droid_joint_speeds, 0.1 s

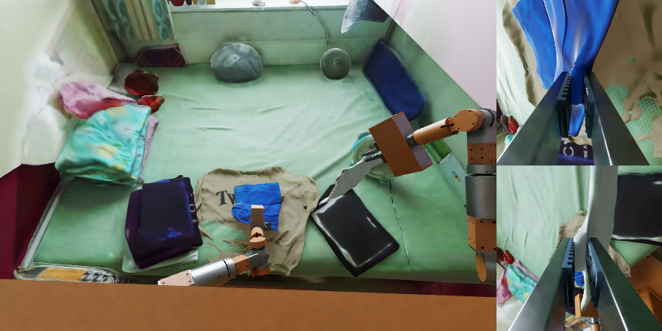R joints 134 -64 -96 -85 41 102 67, 562 -370 419, 39 24 -89, -76 -46 -46, 9. L joints -95 -113 146 -46 46 58 11, 458 -13 112, 57 1 -82, -82 1 -57, 9. Torso joints 134. Base. Camera 61 0 1009, 61 2 -79, 3 -100 -1

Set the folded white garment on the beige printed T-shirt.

[0.00, 0.00, 0.00, 0.00, 0.00, 0.00, 0.00, 1.00, 0.03, -0.01, 0.00, 0.14, -0.01, -0.08, -0.08, 1.00, 0.000, 0.000, 0.000, 0.00]
